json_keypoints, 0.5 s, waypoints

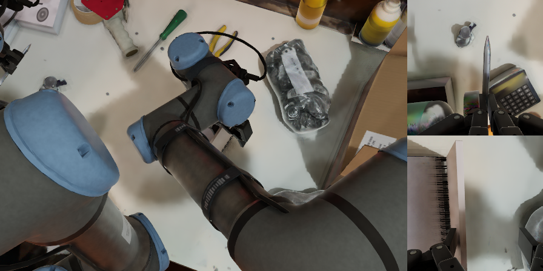R 462 92 132, -7 -35 -93, -19 -91 36, 70. L 393 580 278, 0 0 -100, -10 -100 1, 4. Camera 70 14 1135, 35 13 -93, 35 -94 0
{"right": {"points": [470.1, 134.2, 244.1, 470.1, 132.9, 115.9, 452.9, 50.5, 148.5]}, "left": {"points": [393.6, 580.7, 398.2, 392.1, 567.9, 278.3, 394.5, 592.3, 278.1]}}

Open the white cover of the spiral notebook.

{"right": {"points": [452.2, 45.9, 209.6, 452.5, 44.7, 81.5, 435.3, -37.4, 113.7]}, "left": {"points": [392.9, 580.3, 397.3, 391.8, 570.0, 277.3, 393.7, 589.9, 277.3]}}
